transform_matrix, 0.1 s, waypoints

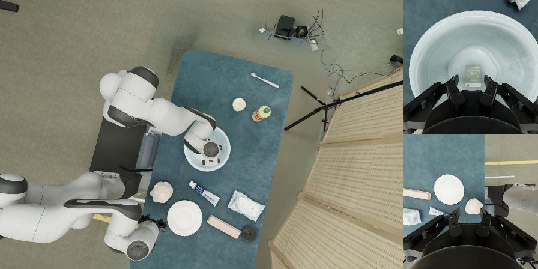R 319 -254 284, -4 3 -100, -100 -1 4, 53. L 470 146 65, -1 2 -100, -91 -41 0, 67. Camera 435 122 1437, -2 7 -100, 95 30 0
right matrix: 0.005 -0.999 -0.037 0.319 -1.000 -0.006 0.031 -0.254 -0.031 0.036 -0.999 0.284; gripper: 0.053
left matrix: 0.411 -0.912 -0.007 0.470 -0.912 -0.411 0.018 0.146 -0.019 -0.001 -1.000 0.065; gripper: 0.067

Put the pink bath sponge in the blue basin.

right matrix: 0.023 -0.999 -0.031 0.307 -0.996 -0.025 0.086 -0.257 -0.086 0.029 -0.996 0.226; gripper: 0.044
left matrix: 0.413 -0.911 0.002 0.444 -0.911 -0.413 0.001 0.117 0.000 -0.002 -1.000 0.141; gripper: 0.044
